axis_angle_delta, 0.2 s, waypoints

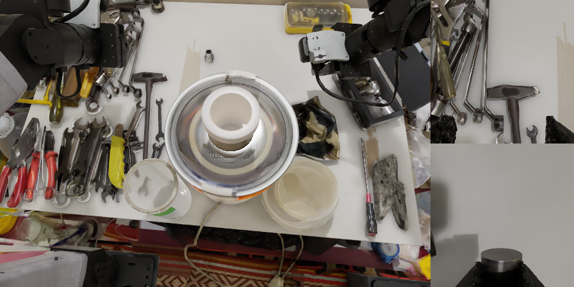R 445 -106 91, 17 37 -92, 95 19 25, 22. L 406 309 186, 62 -1 -78, 0 -100 0, 56. Camera 86 67 600, 32 7 -94, 9 -100 -4

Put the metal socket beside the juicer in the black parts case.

right position: -0.7 -3.8 1.6; rotation: -0.32 -0.71 0.63 7.7; gripper: 1.6
left position: 0.0 0.0 0.0; rotation: 0.57 -0.79 -0.24 0.4; gripper: 5.6
